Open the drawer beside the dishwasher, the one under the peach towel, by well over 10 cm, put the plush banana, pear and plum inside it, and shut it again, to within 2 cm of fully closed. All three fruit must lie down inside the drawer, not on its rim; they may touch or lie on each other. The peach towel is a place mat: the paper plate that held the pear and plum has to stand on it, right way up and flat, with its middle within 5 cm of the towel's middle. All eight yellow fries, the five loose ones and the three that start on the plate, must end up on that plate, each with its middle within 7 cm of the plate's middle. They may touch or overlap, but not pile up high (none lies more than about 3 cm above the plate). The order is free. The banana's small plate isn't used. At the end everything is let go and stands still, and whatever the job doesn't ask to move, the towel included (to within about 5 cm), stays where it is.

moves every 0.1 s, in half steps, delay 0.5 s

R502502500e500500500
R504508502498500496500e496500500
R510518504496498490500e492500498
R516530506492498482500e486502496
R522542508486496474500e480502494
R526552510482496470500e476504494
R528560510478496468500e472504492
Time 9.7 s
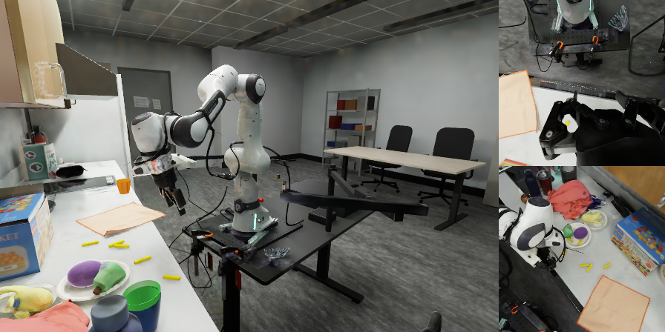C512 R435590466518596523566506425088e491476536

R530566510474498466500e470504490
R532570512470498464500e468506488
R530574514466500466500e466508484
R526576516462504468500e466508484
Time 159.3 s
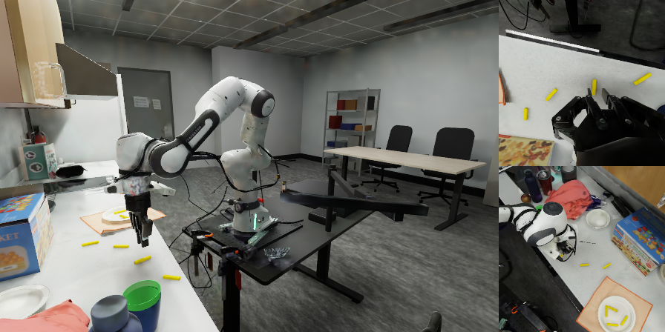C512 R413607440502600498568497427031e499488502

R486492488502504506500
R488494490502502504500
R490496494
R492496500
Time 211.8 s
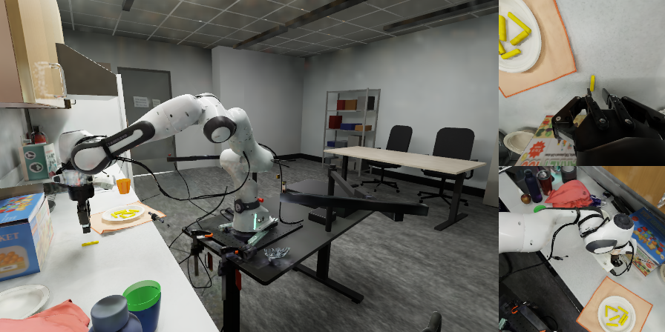C512 R354607464500600500549500413032e466507489

R500552504
R498556502500506502500
R494548500
R490542500
R490534500
R488530498
R488530500
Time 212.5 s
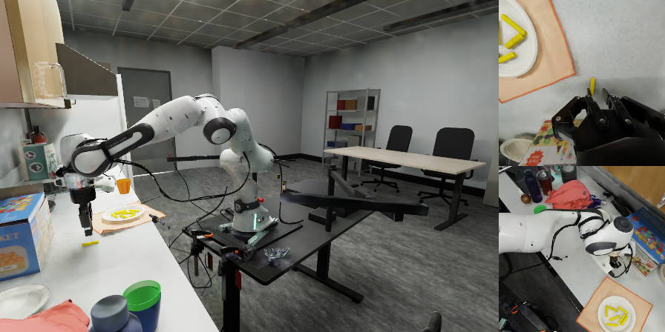C512 R355611464502600500547499411032e466508488

R488530500
R488530500
R488526500
R488520500
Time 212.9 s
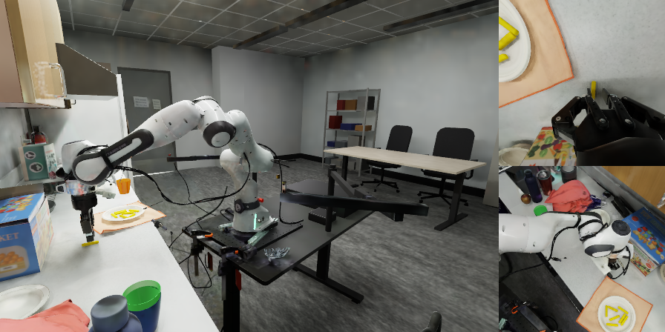C512 R355616464501600500545500411032e465510486

R490514500
R490510500
R490510498
R492510500
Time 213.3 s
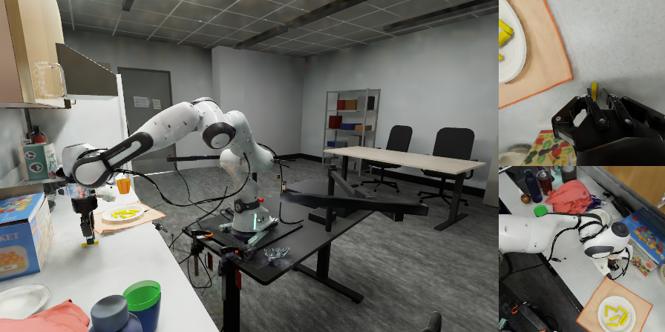C512 R355618464501600500545500411032e465511486

R496506500
hold
hold
hold
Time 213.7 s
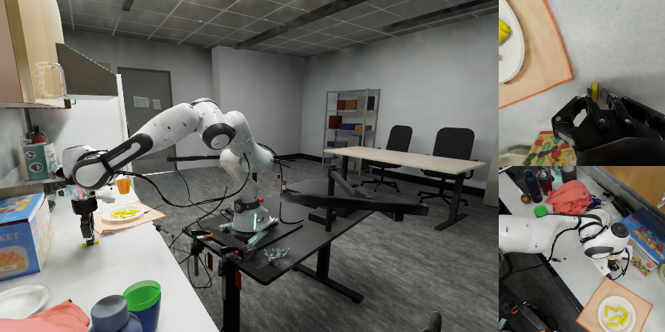C512 R354620464500600500545500411032e464511486

hold
hold
hold
hold
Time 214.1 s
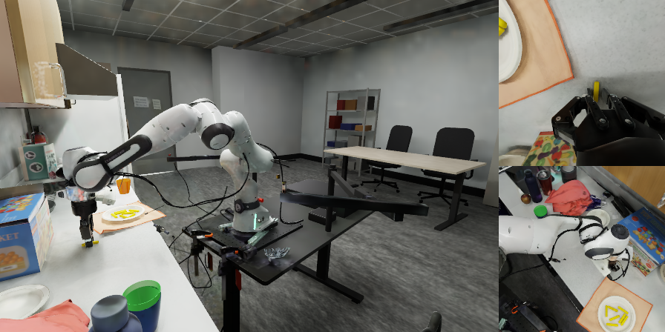C512 R354621464500600500545500411032e463512486

hold
hold
hold
hold
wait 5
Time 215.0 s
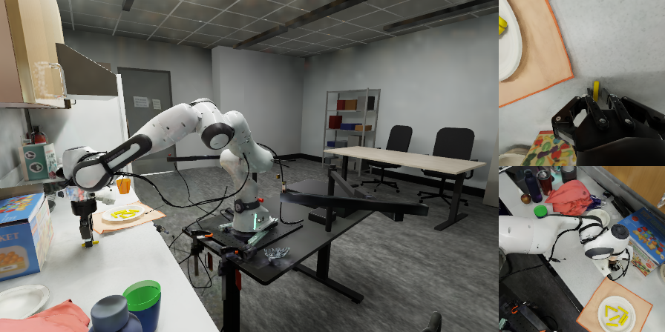C512 R354620464500600499545500411032e464511486

hold
R500500500502500500468
R500500500502500500468
R500500500502500500471
R500500500502500500481
R500500502502500500490
R498500502502500500491
R498500504502500500491
R498500504502500500491
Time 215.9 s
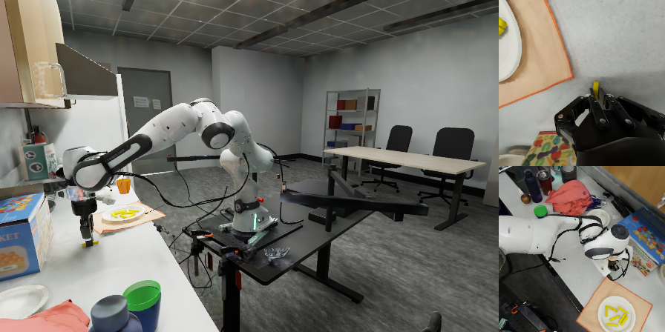C512 R354620464500600499545499411010e464511486

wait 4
R498494502
R498488502500504500491
R498460506500510500491
R500432508500518500491
R504424532500524498491
